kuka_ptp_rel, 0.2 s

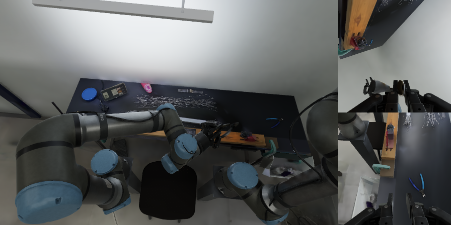R joints -137 -106 -82 -105 107 215, 300 -703 241, -4 50 -87, 100 8 0, 26. L joints -152 -84 -123 -164 -104 25, 194 -204 261, 68 -71 -20, 70 54 47, 13. Camera -176 13 1028, 48 3 -87, 9 -100 2

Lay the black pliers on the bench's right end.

R: GRIP(25.9)
L: PTP_REL {A1 0.18, A2 -0.38, A3 0.42, A4 -0.14, A5 0.33, A6 0.00}
L: GRIP(0.3)
